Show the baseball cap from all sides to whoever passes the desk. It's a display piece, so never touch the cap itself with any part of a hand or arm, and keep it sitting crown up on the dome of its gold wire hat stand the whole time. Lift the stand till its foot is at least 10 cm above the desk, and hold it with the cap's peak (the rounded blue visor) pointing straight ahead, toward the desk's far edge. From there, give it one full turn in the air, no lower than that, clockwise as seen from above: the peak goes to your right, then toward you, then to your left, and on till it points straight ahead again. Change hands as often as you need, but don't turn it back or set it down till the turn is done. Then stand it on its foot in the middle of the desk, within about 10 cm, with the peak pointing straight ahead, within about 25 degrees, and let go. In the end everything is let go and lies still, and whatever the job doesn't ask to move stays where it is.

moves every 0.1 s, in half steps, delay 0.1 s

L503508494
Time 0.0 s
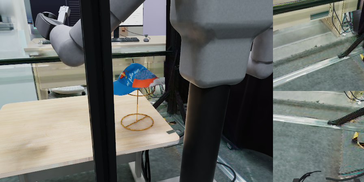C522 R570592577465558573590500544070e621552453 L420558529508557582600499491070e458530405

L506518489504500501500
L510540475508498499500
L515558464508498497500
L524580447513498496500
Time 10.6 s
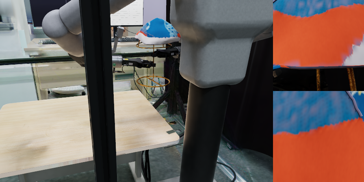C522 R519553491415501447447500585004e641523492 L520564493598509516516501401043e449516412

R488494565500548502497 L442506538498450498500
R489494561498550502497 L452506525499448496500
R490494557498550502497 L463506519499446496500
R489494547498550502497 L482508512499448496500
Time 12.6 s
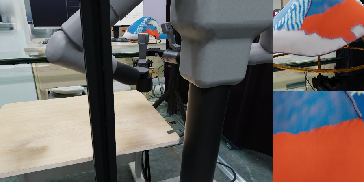C522 R509553519429501570570500571004e636543470 L510564506504499600600501496043e458528391

L502504498
hold
hold
hold
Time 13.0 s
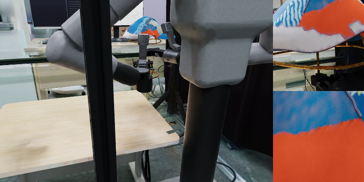C522 R509553519429500570570500571004e636543470 L511564505504500600600500496043e458528392

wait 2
L499500508
L500502516
L501502533
L502500545
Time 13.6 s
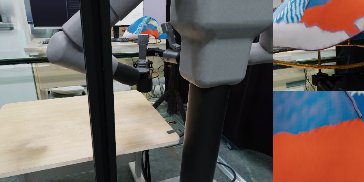C522 R509552519429500570570500571004e636543470 L510565508504500600600500496043e459529394

L501498551500500500488
L503498549500500500488
L502496539502502500483
L502496529502502502489
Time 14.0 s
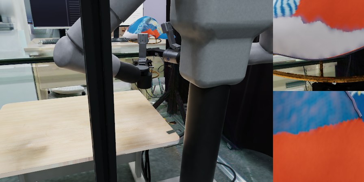C522 R509552519429500570570500571004e636543470 L510565517504500600600499496028e461532398

L502498516500500502471
L503500508500500500476
L500500502500500500488
R504502503 L496502501
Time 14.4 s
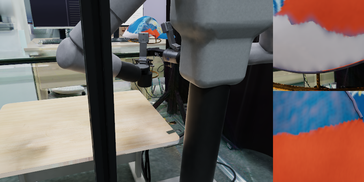C522 R509552518428500570570500572004e637543470 L511565519504500600600499496004e461533399

R509502495500496500540 L496502501500504502500
R516502488500490500540 L496502499500508502500
R532506476500480498532 L503496496502520500497
R543510468500472498513 L511492494502530498497
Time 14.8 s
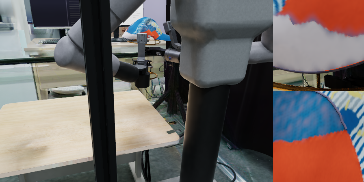C522 R511551516423499564564501577041e643539471 L511566519511501599599500489004e459530399

R559512468501460496500 L508494489502538500497
R567512469501452496500 L510494485502546502497
R573510484503452496500 L509494479502550502497
R566510489501450496500 L510492475502550502497
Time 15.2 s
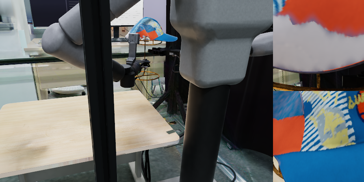C522 R522551508406498534534502594044e658527475 L514566515542501591591499458004e452523399

R553512500503450494500 L512494471502550502497
R539510508503450496500 L513492468502550500497
R527506506503450496500 L513492464502550500497e494492513
R522506503505450497500 L516494460504550501497e499500518
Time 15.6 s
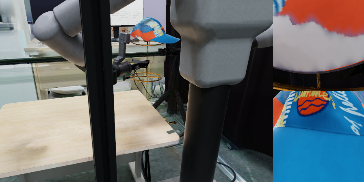C522 R531552505400499495495501600044e662519480 L518565507572501569569499428004e449518402

R515504496502450498500e459514530 L516494458502550500497
R509504491500450500500e447522533 L519492454502550500497
R506502487500452500500 L519494450502550500497
R505502482500452498500 L522496447502548500497
